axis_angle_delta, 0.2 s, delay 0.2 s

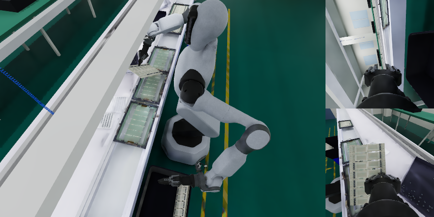R 464 -236 156, 30 54 -79, 89 -45 3, 7. L 63 596 110, 96 26 -8, -11 13 -99, 37. Camera 22 701 1052, 13 -52 -84, -97 -24 0

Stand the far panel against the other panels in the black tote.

right position: -0.2 5.9 0.8; rotation: 0.55 -0.05 -0.83 5.3; gripper: 0.0
left position: 4.5 -4.9 1.8; rotation: 0.38 -0.54 -0.75 9.0; gripper: 3.8
